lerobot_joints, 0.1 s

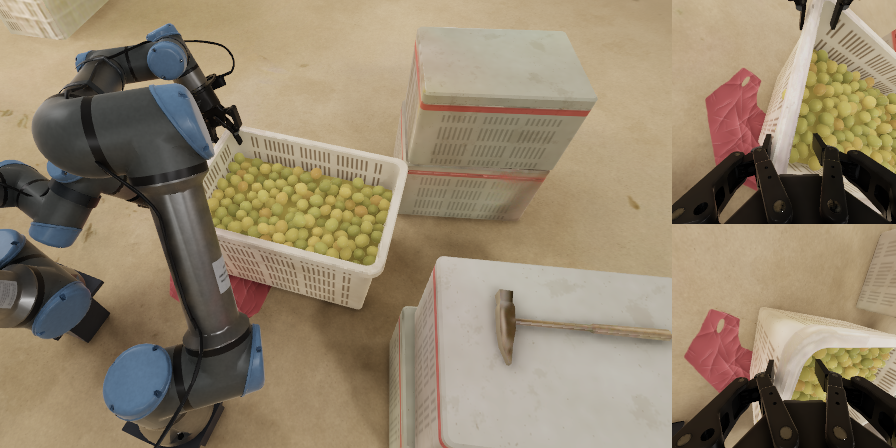R joints -53 -128 -70 -95 73 22, 564 127 275, -1 -47 -88, 52 -76 40, 56. L joints -103 -65 -154 -19 84 -41, 345 58 289, 51 -10 -85, 52 -75 40, 56. Camera 42 -585 1073, 48 32 -82, 56 -83 0
{"right_j1.pos": -53.2, "right_j2.pos": -127.7, "right_j3.pos": -69.9, "right_j4.pos": -95.1, "right_j5.pos": 72.9, "right_j6.pos": 21.8, "right_grip.pos": 64, "left_j1.pos": -103.0, "left_j2.pos": -65.4, "left_j3.pos": -154.5, "left_j4.pos": -19.4, "left_j5.pos": 84.3, "left_j6.pos": -41.0, "left_grip.pos": 64}

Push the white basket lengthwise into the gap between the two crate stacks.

{"right_j1.pos": -53.2, "right_j2.pos": -127.5, "right_j3.pos": -70.0, "right_j4.pos": -95.0, "right_j5.pos": 72.8, "right_j6.pos": 21.8, "right_grip.pos": 64, "left_j1.pos": -102.8, "left_j2.pos": -65.7, "left_j3.pos": -154.7, "left_j4.pos": -18.9, "left_j5.pos": 84.2, "left_j6.pos": -40.9, "left_grip.pos": 64}
